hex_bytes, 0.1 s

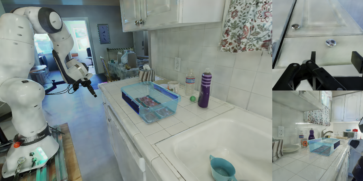R -394 454 1061, 30 93 21, -44 -6 90, 67. Camera 438, -3 38 92, 100 7 0

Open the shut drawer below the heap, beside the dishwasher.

81E8008987F57C18073AA
